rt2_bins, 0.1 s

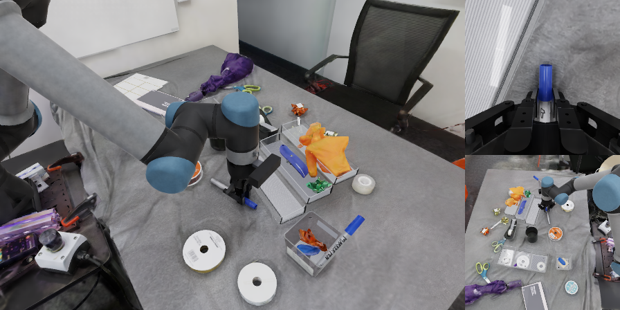R 537 -355 26, -1 1 -100, -97 -25 1, 16. Camera 273 -730 604, 40 62 -68, 81 -58 -6

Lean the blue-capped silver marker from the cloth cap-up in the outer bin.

0 128 128 132 128 128 128 254
